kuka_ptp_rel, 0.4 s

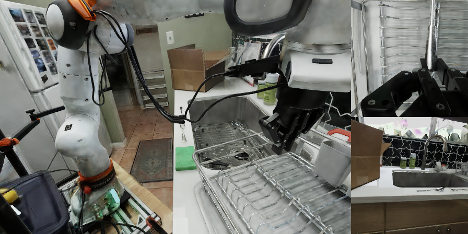R joints -29 16 -46 -91 19 96 38, 246 -553 439, 9 12 -99, 89 -46 3, 20. Camera -113 -626 683, 60 67 -44, 70 -70 -11

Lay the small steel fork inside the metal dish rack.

PTP_REL {A1 -6.03, A2 5.59, A3 0.66, A4 3.62, A5 3.54, A6 -1.40, A7 -3.60}
GRIP(0.0)
